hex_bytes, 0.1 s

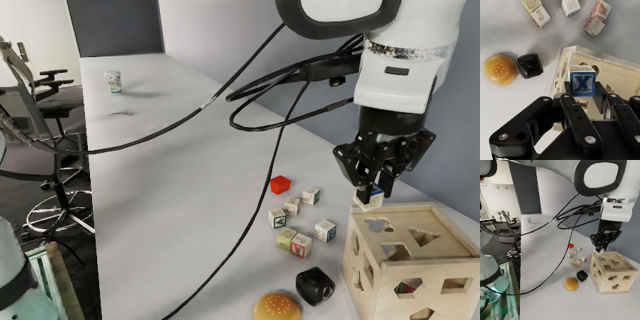R 182 255 398, 5 98 17, 96 -9 28, 29. Camera 458, -2 45 90, 100 4 0

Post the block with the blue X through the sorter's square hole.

72F84982F7FD80486CFEC
